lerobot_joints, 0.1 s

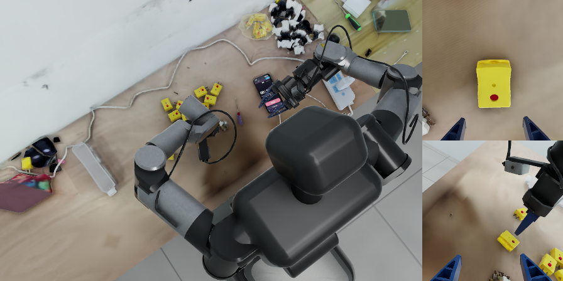R joints -19 -68 37 -81 35 -74 -53, 275 -172 190, -8 95 -31, 87 22 45, 48. L joints -83 35 -93 -89 -101 -63 39, 358 59 75, 0 0 -100, 42 91 0, 45. Camera 78 207 1336, 19 -13 -97, -57 -82 0
{"right_j1.pos": -19.2, "right_j2.pos": -67.8, "right_j3.pos": 36.6, "right_j4.pos": -81.4, "right_j5.pos": 34.7, "right_j6.pos": -74.5, "right_j7.pos": -53.4, "right_grip.pos": 48, "left_j1.pos": -83.1, "left_j2.pos": 34.9, "left_j3.pos": -93.3, "left_j4.pos": -89.1, "left_j5.pos": -100.6, "left_j6.pos": -62.5, "left_j7.pos": 38.6, "left_grip.pos": 45}

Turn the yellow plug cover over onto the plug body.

{"done": true}
